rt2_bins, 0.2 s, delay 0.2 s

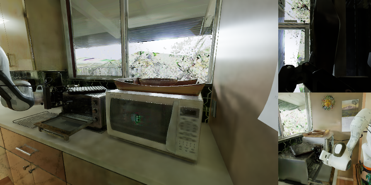R 524 274 241, 96 -29 -5, -4 2 -100, 89. Camera 31 -590 422, 86 47 -18, 48 -88 0

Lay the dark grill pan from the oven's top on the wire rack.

0 120 131 128 128 128 128 0
